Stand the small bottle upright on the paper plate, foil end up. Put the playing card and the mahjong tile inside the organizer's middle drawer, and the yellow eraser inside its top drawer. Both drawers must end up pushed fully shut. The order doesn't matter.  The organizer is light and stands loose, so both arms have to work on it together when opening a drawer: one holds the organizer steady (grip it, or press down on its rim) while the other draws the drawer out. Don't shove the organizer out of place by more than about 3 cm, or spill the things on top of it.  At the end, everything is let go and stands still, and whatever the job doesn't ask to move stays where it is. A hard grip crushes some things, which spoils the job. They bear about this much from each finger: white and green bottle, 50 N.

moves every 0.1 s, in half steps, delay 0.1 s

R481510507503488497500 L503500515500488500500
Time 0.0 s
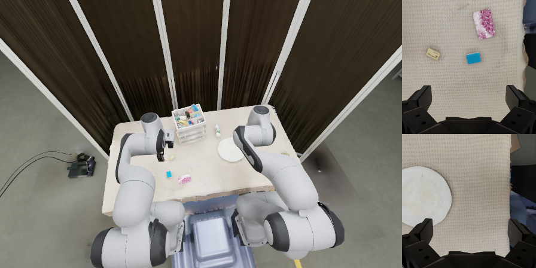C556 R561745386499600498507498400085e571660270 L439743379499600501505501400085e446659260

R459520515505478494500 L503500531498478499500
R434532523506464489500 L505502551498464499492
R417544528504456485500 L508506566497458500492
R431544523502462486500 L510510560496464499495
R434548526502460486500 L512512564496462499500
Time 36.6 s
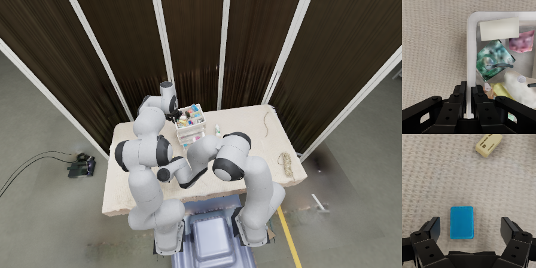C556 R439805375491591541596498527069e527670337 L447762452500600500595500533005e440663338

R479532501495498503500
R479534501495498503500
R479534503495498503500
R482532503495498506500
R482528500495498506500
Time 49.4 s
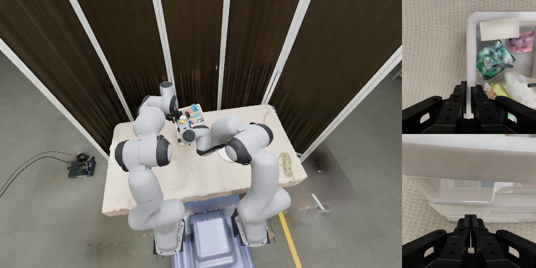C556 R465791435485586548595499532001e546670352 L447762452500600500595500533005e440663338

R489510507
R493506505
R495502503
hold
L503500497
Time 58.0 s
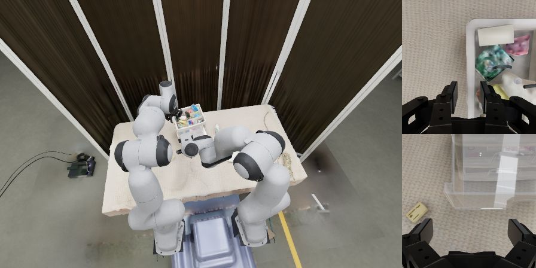C556 R468783407485586549596501528083e549658332 L447759453500600501594500533027e440663337

R455532470484542494488 L496400492
R452538486481540497500 L470424486
R454546493478540498500 L443450481
R450550495478542498500 L420472478495502496500
R447552495478542498490 L408486476495504496500
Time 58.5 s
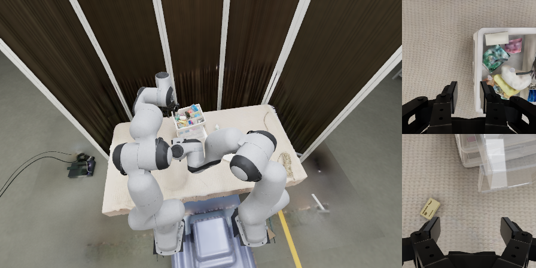C556 R459784402496590544600501508069e544660333 L441745452498600502594501534027e440660333

R444550495478540498490 L407492475495504496500
R444548495477540499493 L410496474497504495500
R457542495481532497500 L438496477497504495500
R457540501482534500500 L440496476498504496500
R458538504480536499500 L436496473498504496500
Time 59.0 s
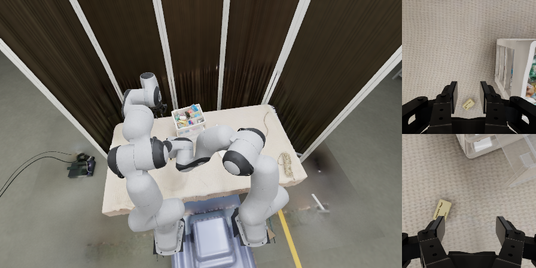C556 R450789402502593537599502489059e538666340 L423745450499600501594501534027e436660332

R454538509479538501500 L428496471498506496500
R461534504483532499500 L439496473498504496500
R461534504483530499500 L441496474
R465534502483528499500 L449496476
R467532502483528499500 L457496477498504496500
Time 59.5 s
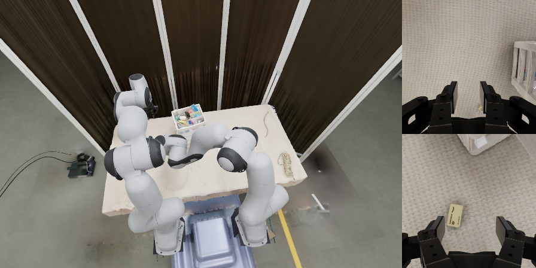C556 R444791406506595530597502474059e533671346 L409745448498600501594501533027e434660331

R470530501484526500500 L463496479498504496500
R477530499484522500500 L470496483498504496500
R480528496486520498500 L479496485498504496500
R485526493487518497500 L485496487498504496500
R486524491487518497500 L488496490498504496500
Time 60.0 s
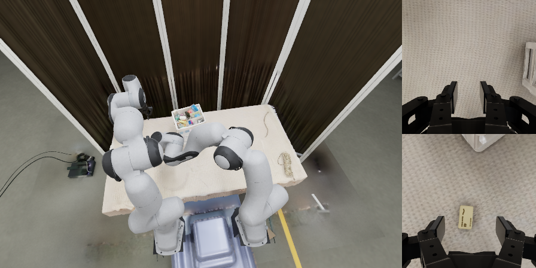C556 R440793408506596526594503466059e531675349 L401745445498600500595502533027e432660331

R488522490488516498500 L488496490498504496500
R488522490488516498500 L488496490498504496500
R490522490488516498500 L486496491
R492522488488514498500 L491496492
R495522488490512497500 L495496493
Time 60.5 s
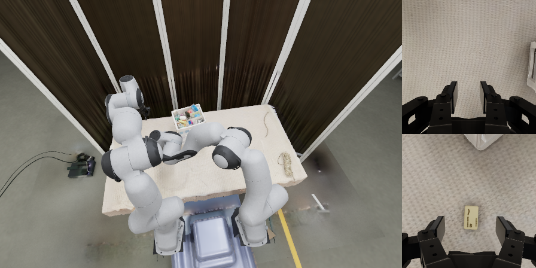C556 R438793409507597524592503462059e529677351 L397745444498600500595502532027e432660331

R496520486490510497500 L501496496
R497520485490510497500 L505496497
R498520483490510497500 L505496497
R500518484490510497500 L505496497
R499516486493508496500 L504496498
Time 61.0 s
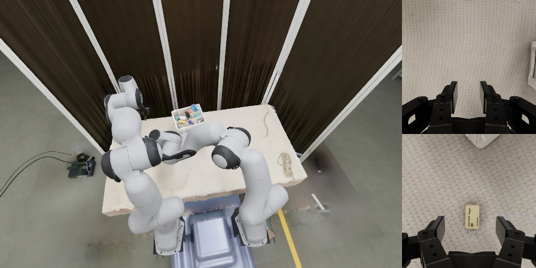C556 R437794409507597522591502459059e529678351 L397745444498600500595501532027e431660330

R498512490494506498500 L501496498
R497506495
hold
hold
R502496501
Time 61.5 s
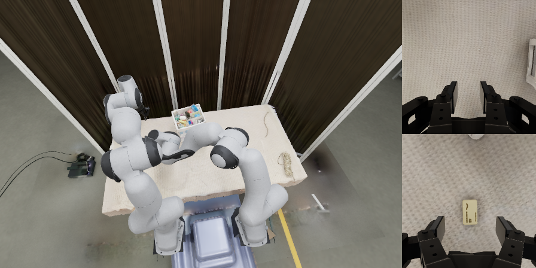C556 R437796408509598518590499456059e527680352 L397744444500600500595500531027e431660330

R503496500
R503498500
R503498500
R504498501
R504498501
R504498501
R503498500
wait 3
R504520501500496500500
R506542502500494500500
R507558504500492500500
R504566508502490501500
R500556513503490503500
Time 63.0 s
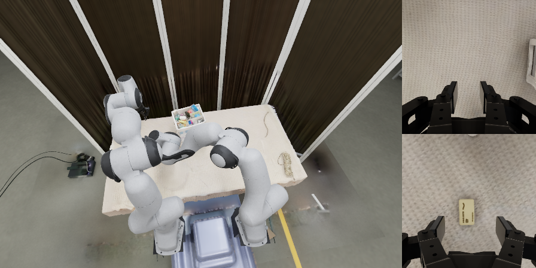C556 R438800407510598517590498456059e527681353 L397744444500600500595500531027e431660330

R496550517506492502500
R493542518506492502500
R492538519507492504500
R490530518507494504500
R490530518507494504500
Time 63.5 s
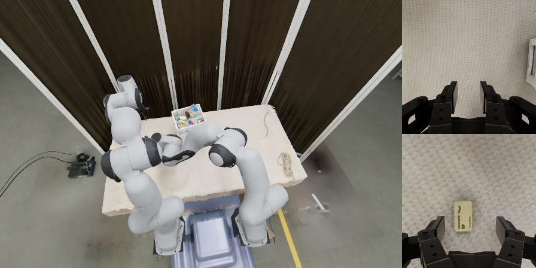C556 R439807407510598516591497458059e526684356 L397744444500600500595500531027e431660330

R489528517507494504500
R489530517507494504500
R489532517507494504500
R489530517507494504500
R487524515507496504500
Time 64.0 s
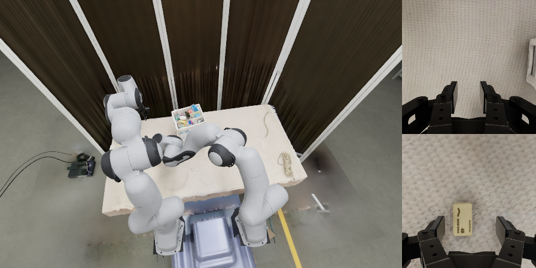C556 R440810407510598515591497458059e526685356 L397744444500600499595500531027e431660330

R487518515509496502500
R487514515509496502500
R486512517509496502500
R486512517509496502460
R487510513506498502460
